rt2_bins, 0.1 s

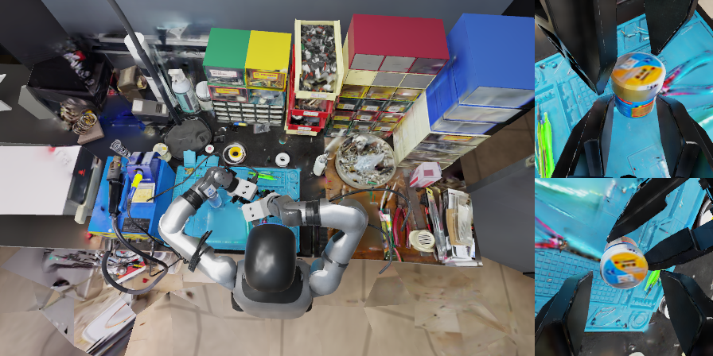R 229 37 118, 30 34 -89, 84 35 42, 48. L 239 60 92, -24 -71 -67, -91 41 -11, 30. Camera -30 11 1007, 36 2 -93, 5 -100 0

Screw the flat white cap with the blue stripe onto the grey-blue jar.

0 127 127 131 128 129 128 68 128 128 128 128 128 128 209
